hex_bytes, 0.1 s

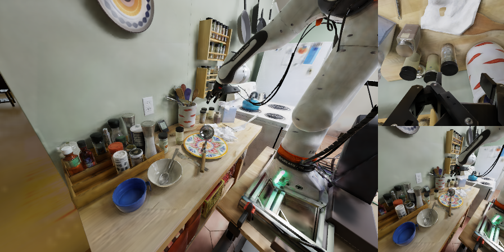R 175 253 900, -24 91 34, -83 -1 -56, 64. Camera 457, 2 45 89, 100 -5 0

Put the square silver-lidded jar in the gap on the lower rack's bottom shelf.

8057F78577FE7F780D488
